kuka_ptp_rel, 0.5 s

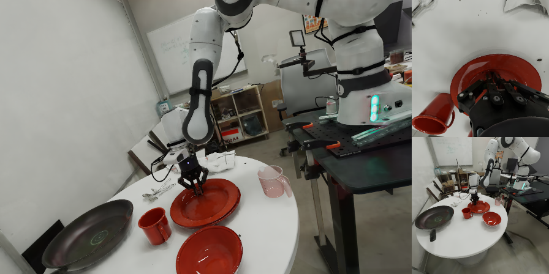R joints -12 55 10 -104 -13 157 -101, 609 8 25, -1 7 -100, -96 -30 -1, 11. Camera 381 672 455, 18 -94 -30, -95 -9 -31

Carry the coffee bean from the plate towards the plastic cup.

PTP_REL {A1 -0.31, A2 -1.73, A3 0.40, A4 -1.05, A5 0.12, A6 -0.69, A7 0.04}
GRIP(6.9)
